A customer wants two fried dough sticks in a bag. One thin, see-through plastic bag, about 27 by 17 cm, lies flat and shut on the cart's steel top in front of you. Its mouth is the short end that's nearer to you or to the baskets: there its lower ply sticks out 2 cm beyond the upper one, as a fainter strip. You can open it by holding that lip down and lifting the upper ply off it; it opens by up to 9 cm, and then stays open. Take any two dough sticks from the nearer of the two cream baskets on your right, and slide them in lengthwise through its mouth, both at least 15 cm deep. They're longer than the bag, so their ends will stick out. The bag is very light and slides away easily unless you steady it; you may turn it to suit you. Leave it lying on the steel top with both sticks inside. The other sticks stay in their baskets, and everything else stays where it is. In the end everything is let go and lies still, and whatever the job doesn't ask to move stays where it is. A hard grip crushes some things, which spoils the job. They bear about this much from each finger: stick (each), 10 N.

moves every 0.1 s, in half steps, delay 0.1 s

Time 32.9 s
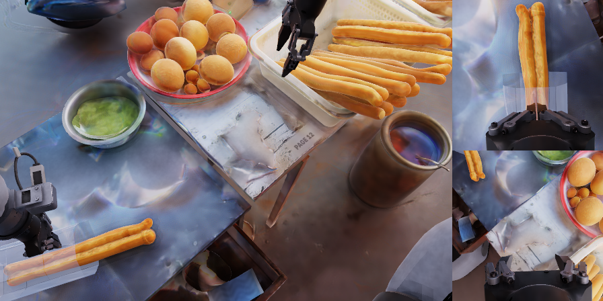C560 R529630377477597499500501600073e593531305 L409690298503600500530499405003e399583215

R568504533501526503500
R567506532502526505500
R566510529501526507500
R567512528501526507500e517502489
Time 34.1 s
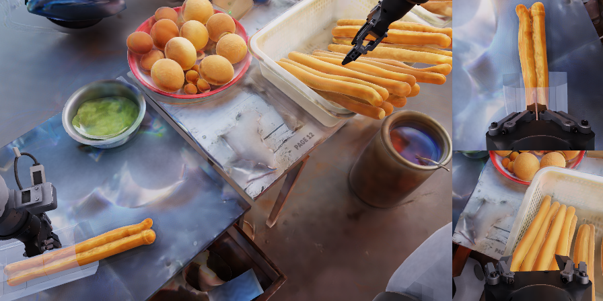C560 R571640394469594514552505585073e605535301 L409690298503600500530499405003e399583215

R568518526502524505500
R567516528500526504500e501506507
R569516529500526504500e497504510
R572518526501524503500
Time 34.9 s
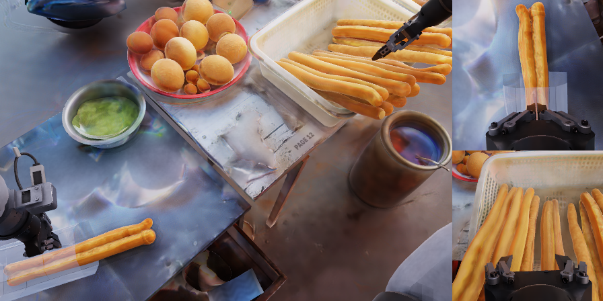C560 R591647402468592522573509568073e608539303 L409690298503600500530499405003e399583215

R534506513500510500500
R529504510500508500500
R520504508502506501500
R517504506502506501500
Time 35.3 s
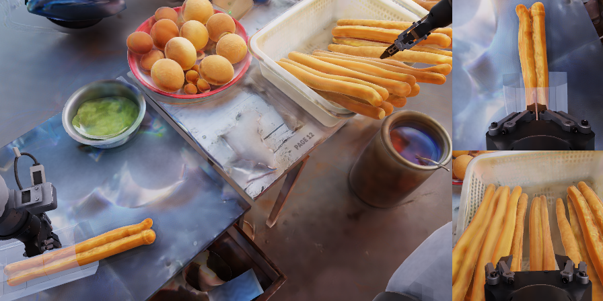C560 R596648403469592523576509564073e607539305 L409690298503600500530499405003e399583215

R516500508502506501500e486496509
R516502508500506500500e483496511
R519502507499506497500
R514500507
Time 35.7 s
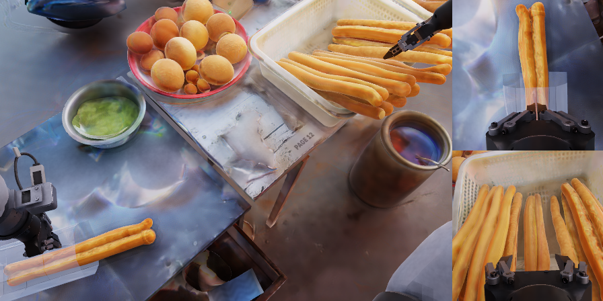C560 R598649404469592524578510562073e606539306 L409690298503600500530499405003e399583215

R511500505
R505500503
hold
hold
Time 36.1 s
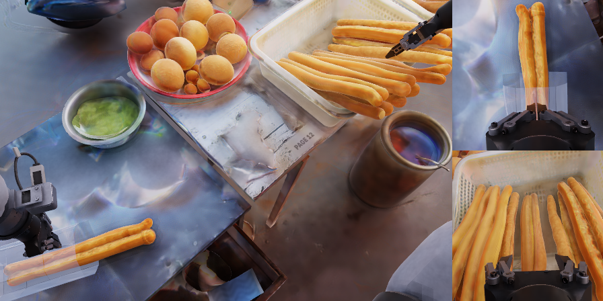C560 R600649405469592525579510561073e606540307 L409690298503600500530499405003e399583215

R496516507502500501496
R489536512
R482550513499500502494
R481550515499500502495
R484542514
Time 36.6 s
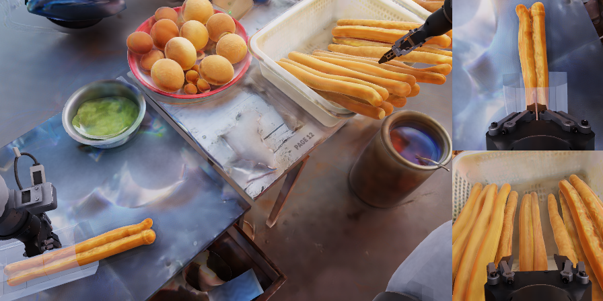C560 R597658407469592525579510561067e607544310 L409690298503600500530499405003e399583215

R486536513e491516522
R486532513e489512521
R491532509
R492520507500500500495
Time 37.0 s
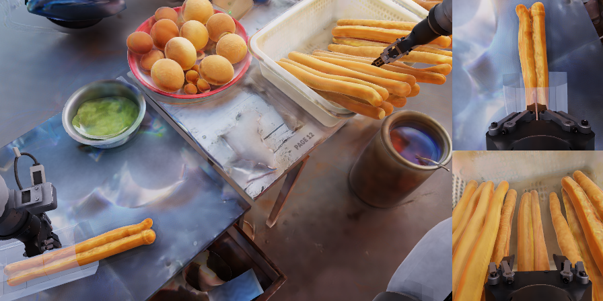C560 R595665409469592525579510561066e606548314 L409690298503600500530499405003e399583215

R495510506500500500495
R497504505500500500494
R499504502500500500494
R499500502500500500494
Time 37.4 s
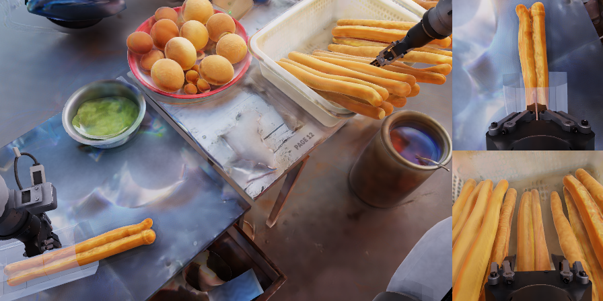C560 R594666410469592525579511561058e606549315 L409690298503600500530499405003e399583215

R499498502500500500494
R499496502500500500494
R502496501501500498494e487490503
R502474501501500498494e484480496
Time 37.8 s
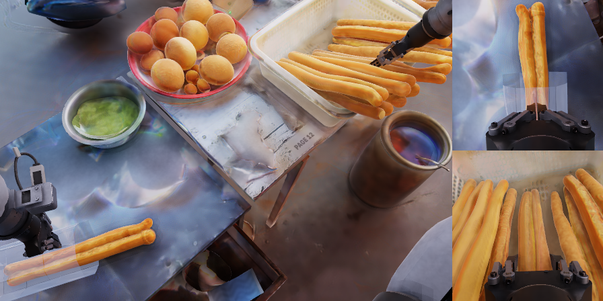C560 R594666410469592525579510561053e606548314 L409690298503600500530499405003e399583215

R500454500500500500494
R495440502505498503495
R493438501512498504495
R484428496520494508507
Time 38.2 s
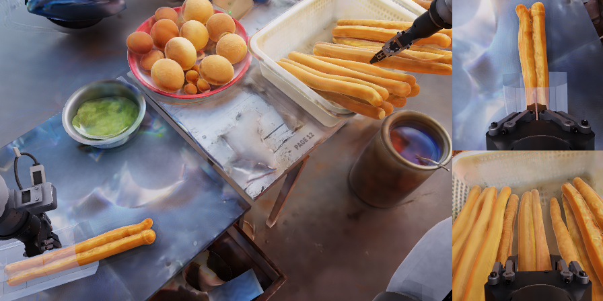C560 R593654410467590529577508563052e605542309 L409690298503600500530499405003e399583215

R477422493526490511500
R476420490527490514500
R476422490525490513500
R482440491520494510500
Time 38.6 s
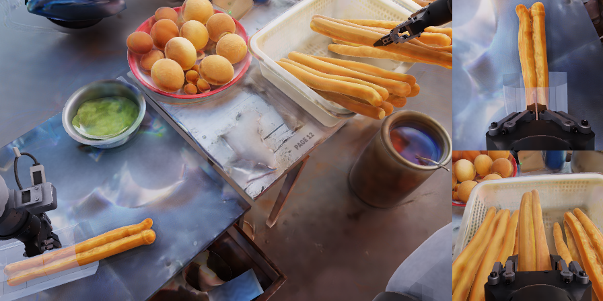C560 R589640409458581541573503569052e608537300 L409690298503600500530499405003e399583215

R485454494516496508500
R491478495507498504500
R496490498
hold
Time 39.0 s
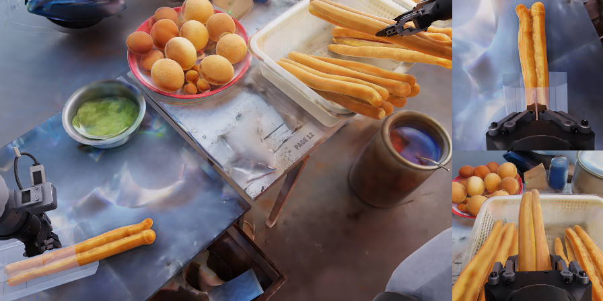C560 R587634408455577545571501570052e609534294 L409690298503600500530499405003e399583215

hold
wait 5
R478500482500494500500
R455498461500488500500
R448498457500488500500
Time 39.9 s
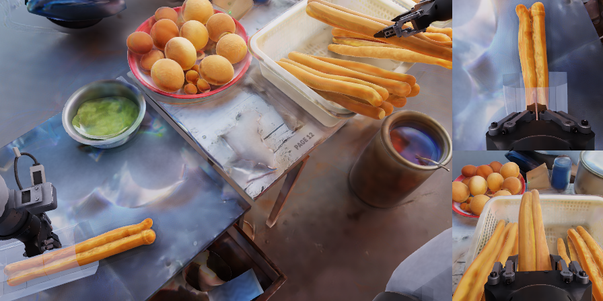C560 R582634404453577543568501573052e608532292 L409690298503600500530499405003e399583215

R448498457500488500500
R443498453500488500500
R442498452500488500500
R442498452500486500500
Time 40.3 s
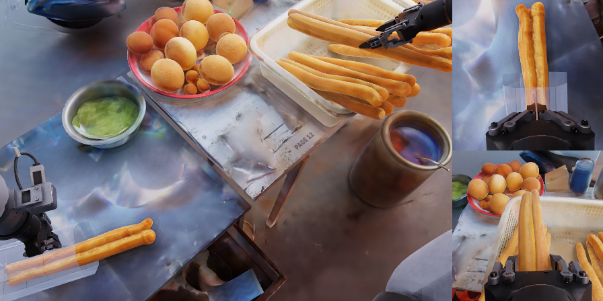C560 R572633396450577540563500578052e607529287 L409690298503600500530499405003e399583215

R442498450500486500500e505492473
R443498453500486500500e507494474
R442498452498486499500
R442498452498488499500 Le502488501
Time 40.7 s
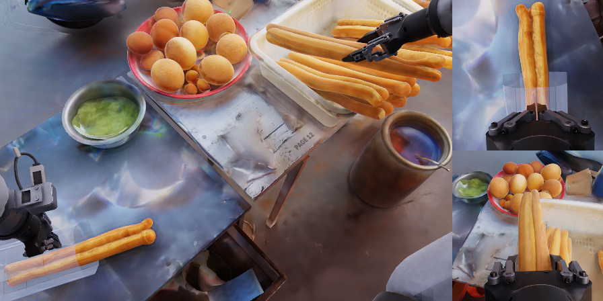C560 R561633386447578534555500584052e606527283 L409690298503600500530499405003e399583215

R442498452500488500500 Le504488502
R442502450500486500500
R442502450500486500500
R443502453500486500500e506500485
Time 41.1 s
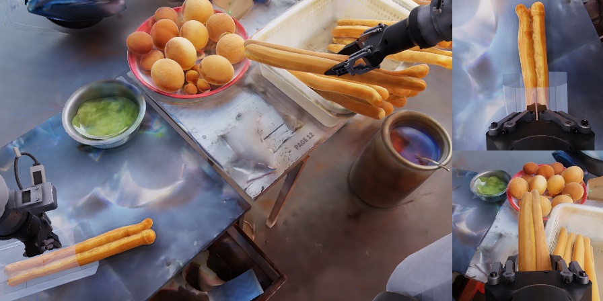C560 R549633376445578529548500588052e605525279 L409690299503600499530499405003e400582215

R443506453500486500500e510502489
R441510454500486500500
R443514453498486499500
R445516454498486499500
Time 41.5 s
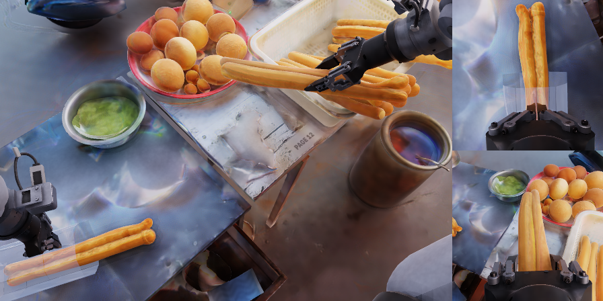C560 R537635366443578523538500593052e605524278 L409690298503600500530499405003e400582215

R445522454498486499500
R445524454498486499500
R445526454497484501500e511514522
R444530456496482503500e516520531
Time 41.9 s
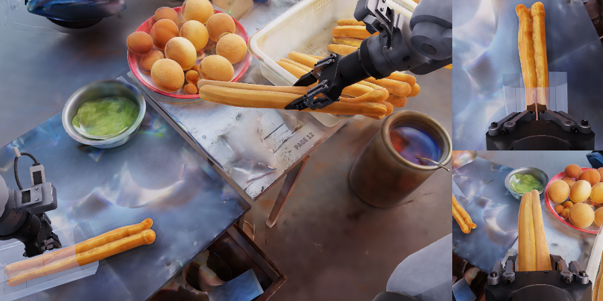C560 R526640357441579516528501596052e605525282 L409690298503600499530499405003e400582215

R444530456496482503500
R447534459496482503500
R447540459496482503500
R450540461496482503500
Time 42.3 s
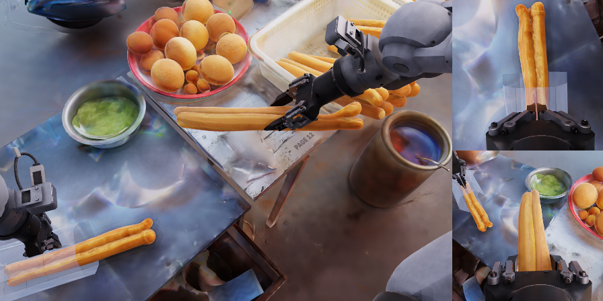C560 R515647349438579507516503599052e606529290 L409690298503600499530499405003e400582215

R450542461496482503500
R453546465495484504500e506538557
R454546463495484504500e508542558
R455548465496484503500
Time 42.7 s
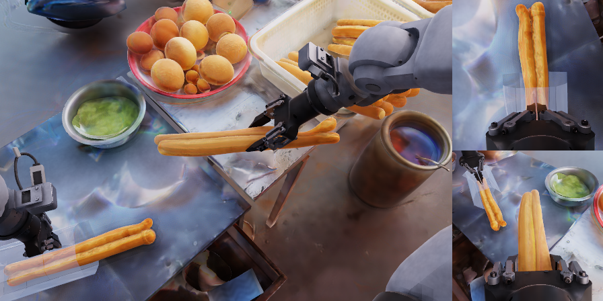C560 R506656342437577498504506600052e605536301 L409690298503600499530499405003e400582215

R455550465496482503500
R457550469496484503500
R457548474496486503500
R457550471496484503500 Le502490501
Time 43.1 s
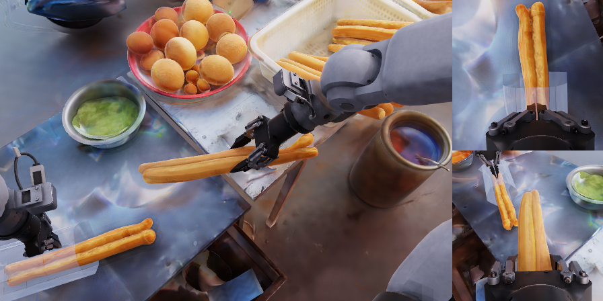C560 R497667335437577489492508599052e603545314 L409690299503600500530499405003e400581215

R458550472496484503500e488558559 Le504488502
R457550474496484503500e484558557
R456550473496484503500
R457548474498486504500
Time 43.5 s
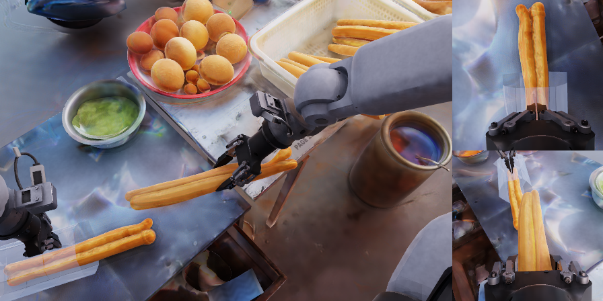C560 R489677329437575480481510598052e596554325 L409690299503600500530499405003e400580216

R456548475498486504500
R452548475496486503500
R451548477496486503500
R448544478497492505500
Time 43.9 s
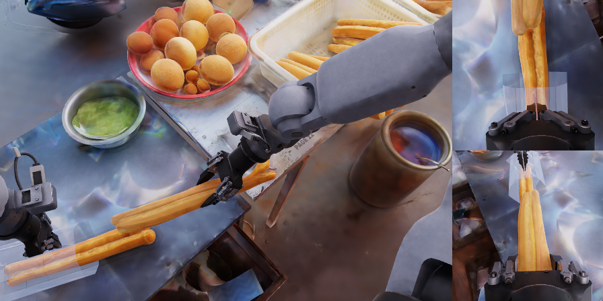C560 R479686323438573472471511595052e585562334 L409690298503600500530499405003e400580216

R444540482499498506500e450542533
R445536481497500505500e454542528
R440530481497500505500
R436528480499500506500
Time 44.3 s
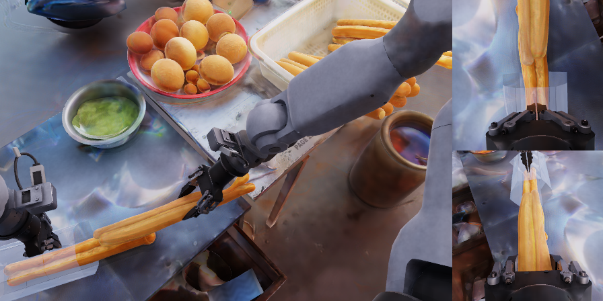C560 R467693319435570471471512595052e573569340 L409690298503600499530499405003e400580216

R438528481498500508500
R438522481498500508500
R433518481499500506500
R431512480499500506500
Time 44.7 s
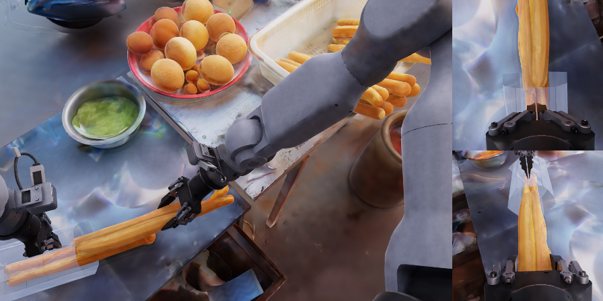C560 R456697315432567471470511595052e563574343 L409690298503600499530499405003e400580216

R432510483497500505500e455534508
R430508482497500505500e456534507
R430508482
R431506480500500504500
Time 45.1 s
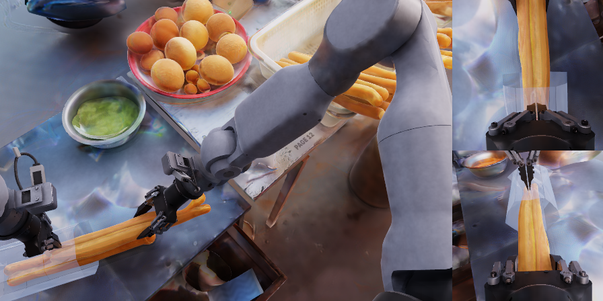C560 R442699310430565469470512595052e552580344 L409690298503600499530499405003e400580216

R432506483
R432504483
R430504484500500504500
R439504487e463526497
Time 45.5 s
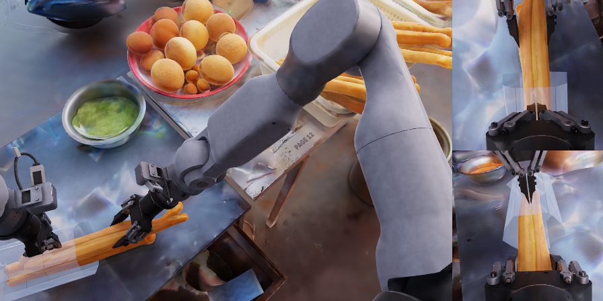C560 R427700305429563469469512594052e541584343 L409690298503600500530499405003e400580216

R451504490
R458502494
R459502492
R476504499500500500517 L500498500500500500522
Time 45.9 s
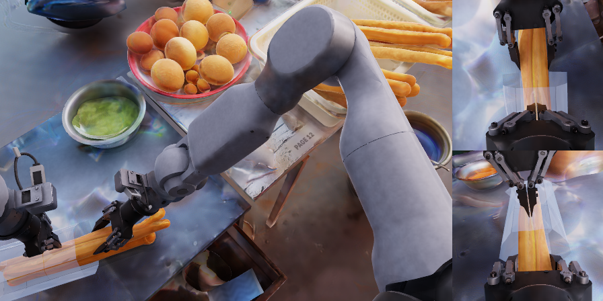C560 R419701303428562469469512594052e536587342 L409690298503600500530499405003e400580216

R490502502500500500517 L500498500500500500522
R499502506502502501513 L500498500500500500517
R501500503 L500498500500500500505
R513476505 L500476500
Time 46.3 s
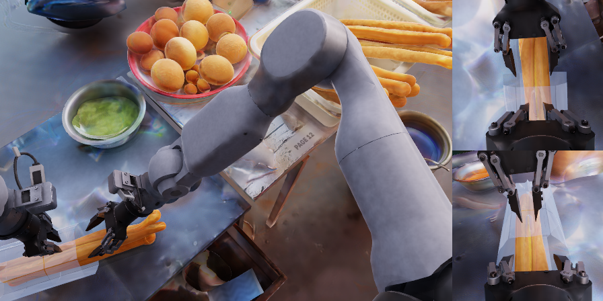C560 R418700303428562469470511595068e536586342 L409689298503600499530499405023e400579215

R526454511 L498456499
R533440519 L497440501
R536438514 L497438501
R539438516 L499438502
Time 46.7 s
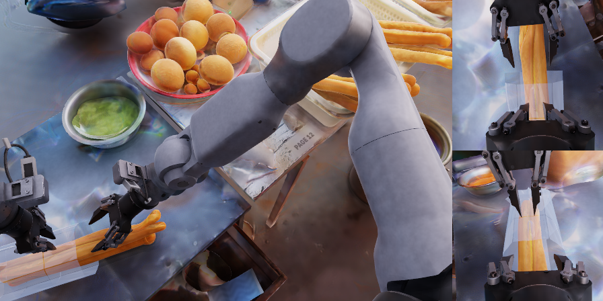C560 R425689306428562469470511595069e544580342 L409678298503600499530498405023e401574213

R539440516e568466503 L497438501
R539448516e564474502 L497444501e509460491
R534450513 L497450501e511462492
R519472507 L496474500
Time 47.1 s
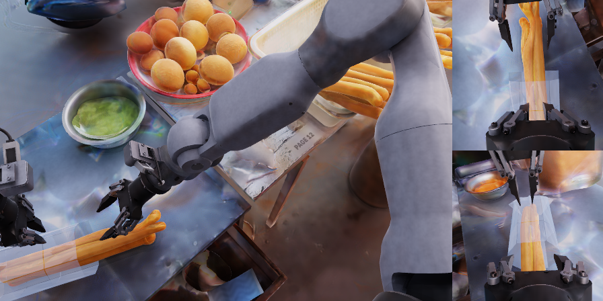C560 R431679308428562469470511595069e553575343 L409669298503600500530499405023e402569212

R507492504 L498492499
hold
hold
hold
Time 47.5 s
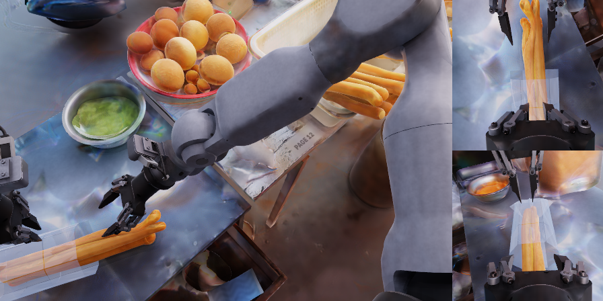C560 R432678309428562469470511595069e556573342 L409668298503600500530499405023e402567212

hold
hold
hold
hold
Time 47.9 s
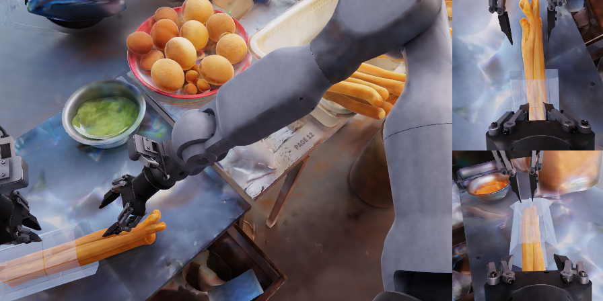C560 R432678309428562469470511595069e556573342 L409668298503600500530499405023e402567212

hold
hold
hold
hold
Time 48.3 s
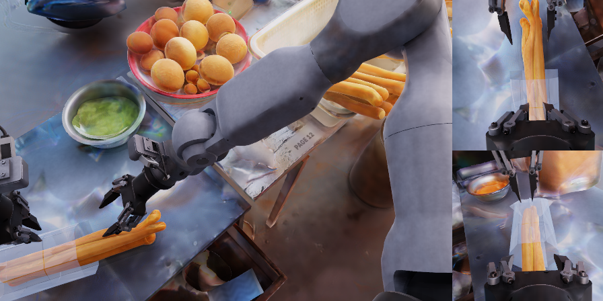C560 R432678309428562470470511595069e556573342 L409668298503600500530499405023e402567212

hold
hold
hold
hold
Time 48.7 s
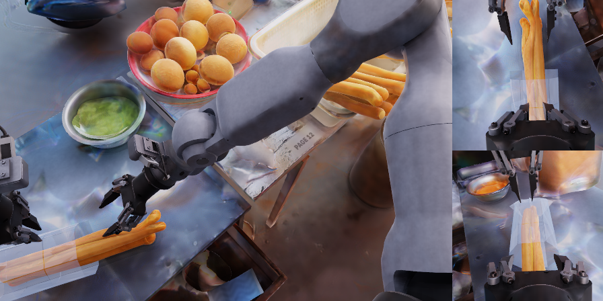C560 R432678309428562470470511595069e556573342 L409668298503600500530499405023e402567212

done
